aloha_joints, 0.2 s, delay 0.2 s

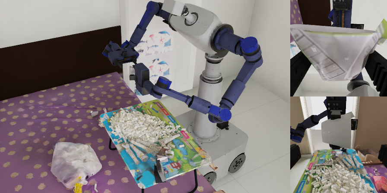R joints -23 72 72 -108 94 60 -52, 479 -48 601, 20 98 -3, 98 -20 0, 82. L joints -13 78 -46 -76 -120 63 -27, 487 31 603, -18 -98 -6, 0 -6 100, 50. Camera 1279 1296 1452, -46 -68 -56, -83 56 0
[-0.221, 1.363, -0.808, -1.324, -2.093, 1.107, -0.476, 0.60, -0.410, 1.253, 1.261, -1.891, 1.638, 1.046, -0.911, 1.00]

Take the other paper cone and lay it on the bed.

[-0.217, 1.406, -0.821, -1.296, -2.107, 1.098, -0.447, 0.09, -0.408, 1.287, 1.251, -1.893, 1.630, 1.024, -0.914, 1.00]
